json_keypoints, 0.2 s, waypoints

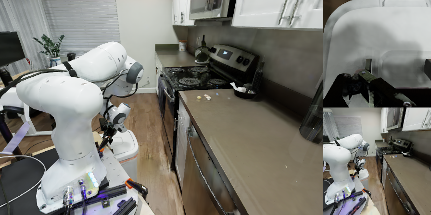R 181 453 -312, -56 14 -81, 24 97 0, 78. Camera -24 -484 458, 54 69 -47, 79 -62 0
{"arm": {"points": [248.3, 436.7, -214.3, 169.0, 405.7, -312.0, 192.4, 500.9, -312.1]}}

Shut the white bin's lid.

{"arm": {"points": [249.3, 442.7, -227.2, 171.3, 411.6, -325.9, 194.6, 506.9, -325.6]}}
